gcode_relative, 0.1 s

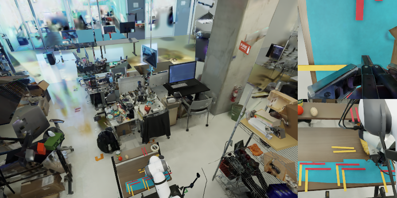R 546 -152 44, 2 1 -100, 100 2 2, 0. Camera -528 370 2040, 77 -27 -57, -33 -95 0

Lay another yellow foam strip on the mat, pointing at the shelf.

G91 G1 X9.9 Y11.1 Z0.4 A0.0 B0.0 C0.0 S23.4
